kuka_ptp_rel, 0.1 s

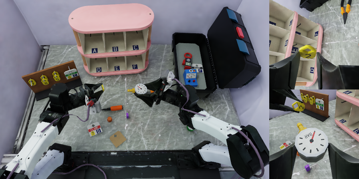R joints 29 68 25 47 -37 10, 253 -40 237, 40 91 8, 91 -39 -11, 54. L joints -13 47 28 3 47 65, 267 136 229, 48 -86 -17, -58 -16 -80, 27. Camera -185 13 961, 52 -3 -85, -2 -100 2

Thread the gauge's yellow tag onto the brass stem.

R: GRIP(13.3)
L: PTP_REL {A1 -3.92, A2 3.41, A3 3.89, A4 -1.00, A5 -1.52, A6 0.67}
L: GRIP(0.0)
